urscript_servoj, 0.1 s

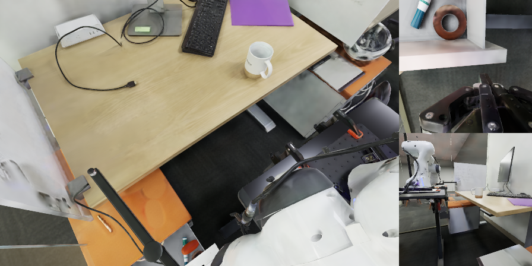R joints 78 94 4 -87 -31 172 -71, 22 437 -307, -1 -12 -99, -2 -99 12, 1. Camera 163 445 676, 37 -26 -89, -56 -83 1
servoj([1.3615, 1.6333, 0.0672, -1.5221, -0.5425, 3.0086, -1.2406])
rq_move(253)

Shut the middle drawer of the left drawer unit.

servoj([1.3702, 1.6276, 0.0485, -1.5155, -0.5442, 2.9819, -1.2427])
rq_move(254)
